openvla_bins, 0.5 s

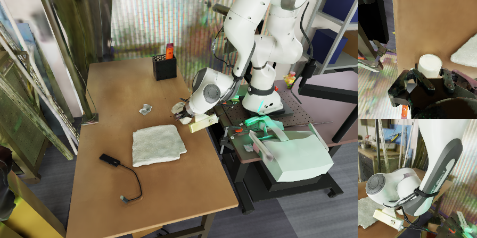R 19 -13 1100, -29 24 93, -87 33 -36, 62. Camera 764, 0 -73 -69

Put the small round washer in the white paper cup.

129 127 127 127 128 128 226
